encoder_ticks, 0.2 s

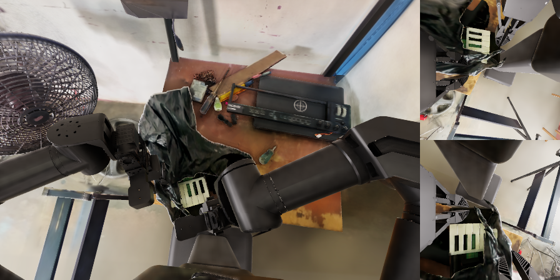R joints 74 -164 -69 -135 -95 51 -8, 167 45 29, -13 28 -95, 93 37 -2, 7. L joints -87 73 -99 -128 6 -15 -84, 243 203 68, -33 -13 -94, -38 93 1, 25. Camera 212 34 717, 31 3 -95, 10 -100 0
2892,181,1263,510,970,2633,1955,7,1057,2877,923,596,2117,1881,1097,25

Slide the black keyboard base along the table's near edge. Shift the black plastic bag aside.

2900,235,1264,437,1010,2654,1965,0,1050,2868,931,597,2128,1915,1101,0
